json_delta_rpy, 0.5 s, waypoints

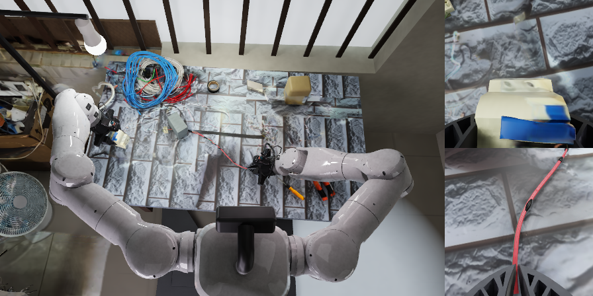R 344 -65 19, 13 60 -79, 97 -23 -1, 3. L 429 470 112, -6 -25 -97, -97 23 0, 50. Camera -23 48 1292, 34 1 -94, 3 -100 0

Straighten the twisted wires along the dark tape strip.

{"right": {"position": {"x": 56.1, "y": -31.7, "z": -1.1}, "rotation": {"roll": -0.1, "pitch": -0.5, "yaw": 4.1}, "grip": 0.00}, "left": {"position": {"x": -0.2, "y": 0.0, "z": -0.3}, "grip": 0.08}}
